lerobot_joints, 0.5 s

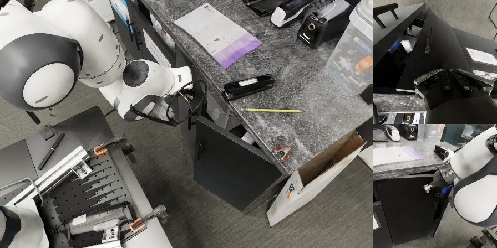R joints 16 48 4 -120 7 204 -8, 637 210 -101, 53 17 -83, -31 95 0, 0. Camera 367 -263 706, 22 39 -89, 87 -49 0
{"j1.pos": 16.0, "j2.pos": 48.2, "j3.pos": 4.1, "j4.pos": -120.4, "j5.pos": 7.2, "j6.pos": 203.5, "j7.pos": -8.4, "grip.pos": 0}

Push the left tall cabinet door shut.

{"j1.pos": 13.6, "j2.pos": 53.5, "j3.pos": 4.4, "j4.pos": -111.0, "j5.pos": 6.0, "j6.pos": 203.5, "j7.pos": -8.3, "grip.pos": 0}
